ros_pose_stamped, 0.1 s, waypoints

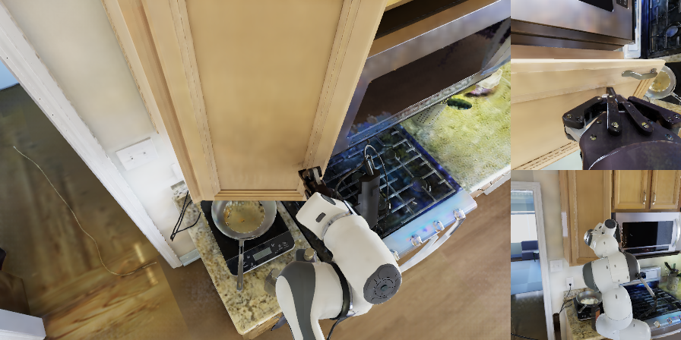R 604 -8 704, 88 -2 -48, -48 -1 -88, 0. Camera 259 224 1419, 47 -15 -87, -29 -96 1
pose: {position: {x: 0.6044, y: -0.0081, z: 0.7041}, orientation: {x: -0.607, y: 0.607, z: -0.372, w: 0.352}}
gripper: {position: 0.0000}

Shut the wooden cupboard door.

pose: {position: {x: 0.6894, y: -0.0215, z: 0.7021}, orientation: {x: -0.616, y: 0.599, z: -0.359, w: 0.365}}
gripper: {position: 0.0002}
